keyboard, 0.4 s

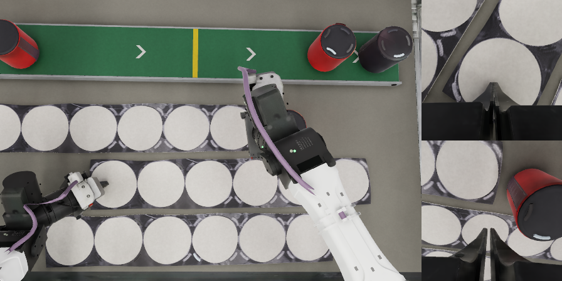R 129 766 78, -5 94 33, 99 -1 17, 5. L -220 857 -18, 72 55 42, 51 0 -86, 0. Camera 878, 3 99 10, 100 -3 0

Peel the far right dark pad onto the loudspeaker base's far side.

R> a27 f32 s23 q10 l1 x1
